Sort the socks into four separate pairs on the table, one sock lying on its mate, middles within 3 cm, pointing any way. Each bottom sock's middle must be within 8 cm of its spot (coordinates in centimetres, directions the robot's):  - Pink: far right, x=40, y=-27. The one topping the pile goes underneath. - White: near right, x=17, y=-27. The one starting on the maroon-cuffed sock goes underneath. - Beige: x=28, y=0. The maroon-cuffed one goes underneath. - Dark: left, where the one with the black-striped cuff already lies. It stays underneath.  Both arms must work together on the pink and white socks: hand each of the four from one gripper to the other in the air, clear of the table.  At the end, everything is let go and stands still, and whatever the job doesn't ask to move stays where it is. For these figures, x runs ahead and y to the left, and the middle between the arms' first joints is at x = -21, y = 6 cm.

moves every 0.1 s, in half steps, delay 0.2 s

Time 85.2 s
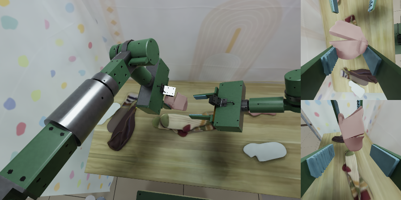C563 R517651313417549525529500596071e603555243 L497648318537593504475514404046e445550242

L500500500500500500506
hold
L500500500500500500506
hold
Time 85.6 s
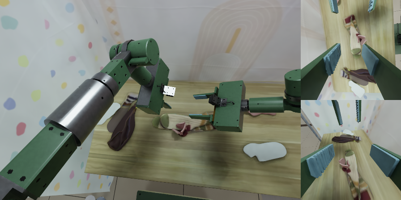C563 R517651313417549525529500596071e604555243 L497648318537593504475514404042e445550242

L502500499500500500506
hold
L500500500500500500506
hold
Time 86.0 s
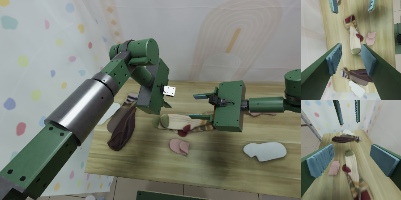C563 R517651313417549525529500596071e604555243 L497648318537593504475514404037e445550242

L500500500500500500506
hold
L500500500500500500506
hold
